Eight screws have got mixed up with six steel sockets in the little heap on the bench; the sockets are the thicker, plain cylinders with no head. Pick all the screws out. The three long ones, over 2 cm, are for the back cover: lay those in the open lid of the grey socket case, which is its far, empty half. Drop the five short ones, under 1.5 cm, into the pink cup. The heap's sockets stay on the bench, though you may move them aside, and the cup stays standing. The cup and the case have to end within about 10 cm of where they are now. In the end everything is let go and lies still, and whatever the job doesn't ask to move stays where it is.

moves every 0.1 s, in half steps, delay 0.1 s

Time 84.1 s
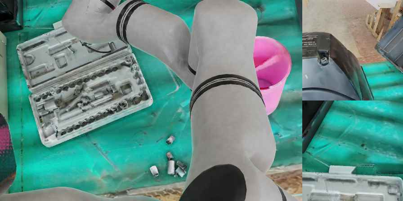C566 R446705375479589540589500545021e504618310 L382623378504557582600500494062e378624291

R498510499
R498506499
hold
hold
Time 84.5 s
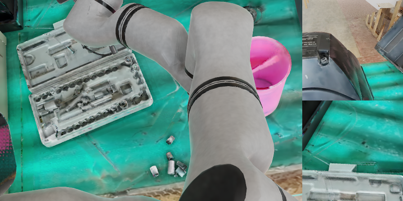C566 R446707375479589540589500545021e504618309 L382623378504557582600500494062e378624291

hold
hold
R500498500500498500514
R500498500500498500510
R507466487498500499505
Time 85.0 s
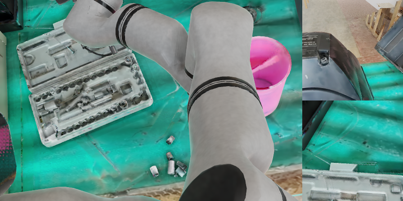C566 R446707375479589540589500546028e504618310 L382623378504557582600500494062e378624291

R515436476494500498500
R541432449492500493500
R560440421486502491500
R570466404484500490500
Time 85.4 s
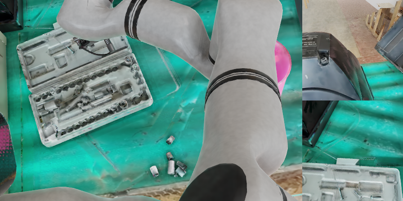C566 R449695365480592535589501546031e512615311 L382623378504557582600500494062e378624291

R572484398486500491500
R575500391485500488500
R572502392484500490500
R571504389484500490500
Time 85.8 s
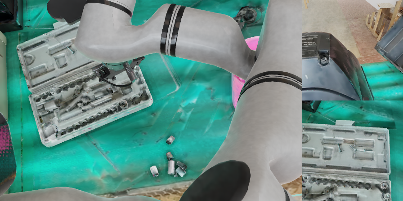C566 R462692343486596525589501546031e525615308 L382623378504557582600500494062e378624291

R571508389484500490500e546524461
R569510389484500490500e543528456
R567512390484502490500
R567514390484500490500
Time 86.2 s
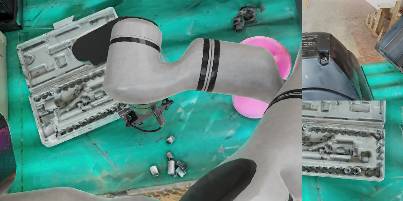C566 R476693319492599514589500546031e534619301 L382623378504557582600500494062e378624291

R569516391486500493500
R563526401486500493500
R556536414486500491500
R533542450491500495500
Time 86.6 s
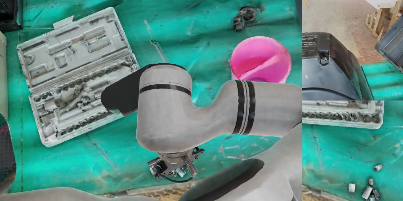C566 R488698298498600504588500547031e541622292 L382623378504557582600500494062e378624291

R514546479492500497500e505520468
R506528496e498516482
R498508495
hold
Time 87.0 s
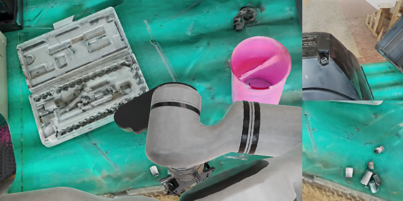C566 R491705293500600500588500547031e543625287 L382623378504557582600500494062e378624291

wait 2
R496502505500492500500
R493502513500486500500
R491502518500486500500
R491504518500486500500
